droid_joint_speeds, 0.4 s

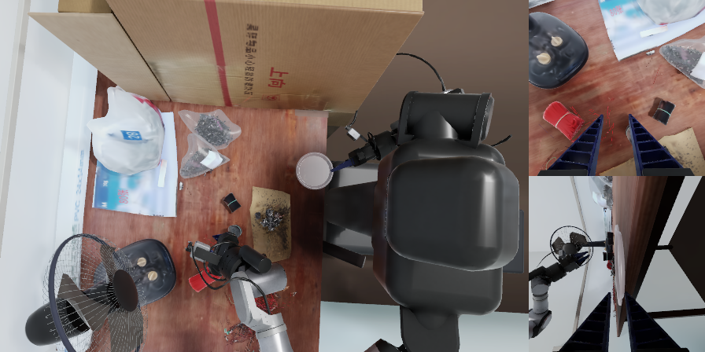R joints 27 -19 30 -49 4 -80 1, 99 -148 11, 90 43 -6, -5 -3 -100, 22. L joints -75 60 -79 -108 46 54 24, 487 119 159, 56 -19 -80, -31 -95 0, 38. Camera 340 -24 1163, 0 -7 -100, -100 -7 0

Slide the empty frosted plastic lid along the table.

[0.69, -0.28, 0.04, -1.31, 0.03, 1.18, -0.02, 0.87, 0.00, 0.00, 0.00, 0.00, 0.00, 0.00, 0.00, 0.62]
